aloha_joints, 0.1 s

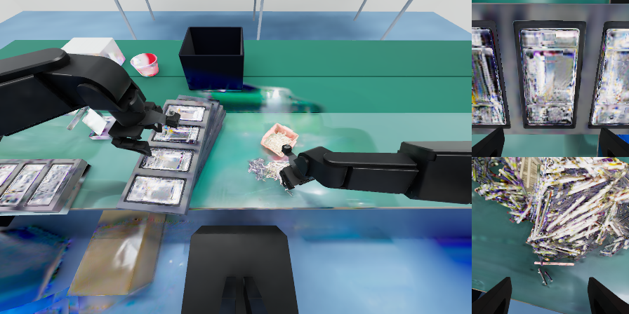R joints -50 44 96 -114 -73 -53 60, 408 -186 53, 0 1 -100, 36 -93 -1, 60. L joints 68 -58 -77 109 76 -45 -88, 454 249 244, 0 0 -100, -100 9 0, 76. Torso joints 60. Base. Camera 217 23 573, 49 0 -87, 0 -100 0
[1.190, -1.004, -1.346, 1.898, 1.325, -0.782, -1.529, 0.76, -0.865, 0.762, 1.672, -1.989, -1.273, -0.926, 1.048, 0.60, 0.060, 0.000, 0.000, 0.000]

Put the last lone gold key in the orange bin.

[1.190, -1.004, -1.346, 1.898, 1.325, -0.782, -1.529, 0.76, -0.845, 0.762, 1.673, -1.977, -1.272, -0.916, 1.029, 0.61, 0.060, 0.000, 0.000, -0.001]
